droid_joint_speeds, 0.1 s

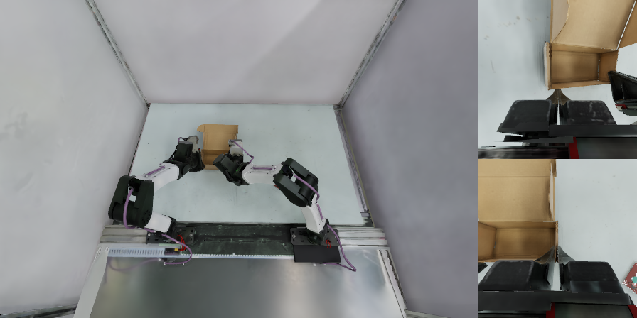R joints 57 118 73 -6 48 42, 346 31 57, 86 -4 -51, -4 -100 1, 8. L joints -14 84 38 -3 6 -20, 322 194 55, 61 -26 -75, -4 -95 30, 0. Camera -179 2 985, 50 2 -87, 1 -100 -1

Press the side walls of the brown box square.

[0.00, 0.00, 0.00, 0.00, 0.00, 0.00, 1.00, 0.07, -0.12, -0.01, -0.17, 0.14, 0.09, 1.00]
